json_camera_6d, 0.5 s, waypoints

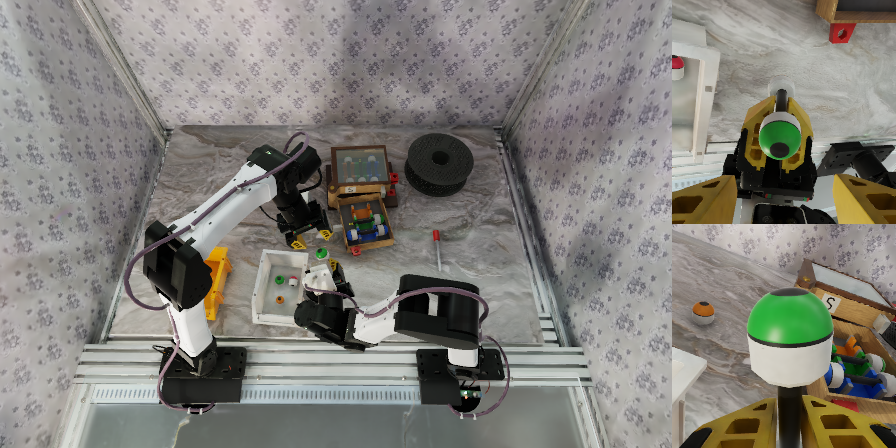R -18 100 919, -6 -77 63, 94 -26 -23, 10. L -50 37 852, 35 64 68, 92 -38 -12, 46. Camera 952, 0 -49 -87
{"right": {"position": [-0.018, 0.100, 0.919], "rotation": [-0.341, -0.579, -0.740, 0.938, -0.262, -0.227], "gripper": 0.010}, "left": {"position": [-0.050, 0.037, 0.852], "rotation": [-0.179, -0.670, 0.721, 0.919, -0.376, -0.121], "gripper": 0.046}}

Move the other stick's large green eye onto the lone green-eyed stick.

{"right": {"position": [-0.021, 0.097, 0.914], "rotation": [-0.317, -0.580, -0.751, 0.946, -0.246, -0.209], "gripper": 0.000}, "left": {"position": [-0.047, 0.045, 0.862], "rotation": [-0.200, -0.672, 0.713, 0.922, -0.376, -0.096], "gripper": 0.046}}
